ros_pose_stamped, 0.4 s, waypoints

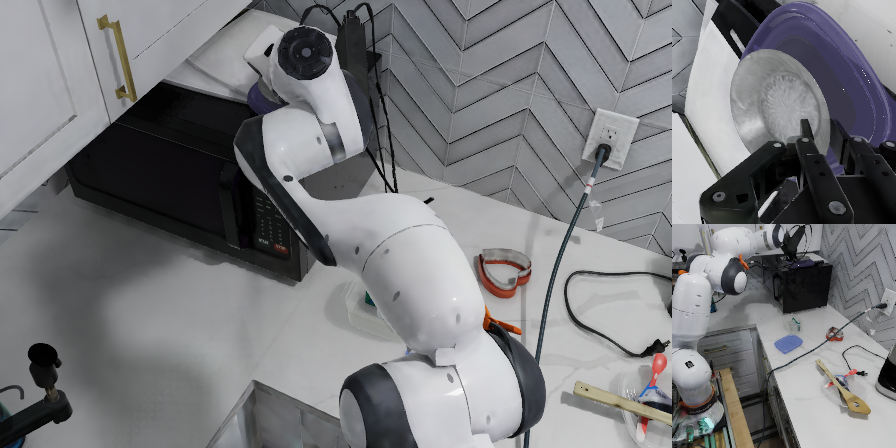R 702 473 380, 63 29 -72, -65 -30 -70, 21. Camera -217 76 1113, 65 24 -72, 34 -94 0
pose: {position: {x: 0.7016, y: 0.4729, z: 0.3801}, orientation: {x: -0.780, y: 0.500, z: -0.202, w: 0.318}}
gripper: {position: 0.0214}

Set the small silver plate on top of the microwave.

pose: {position: {x: 0.6722, y: 0.4590, z: 0.4113}, orientation: {x: -0.780, y: 0.501, z: -0.204, w: 0.315}}
gripper: {position: 0.0209}
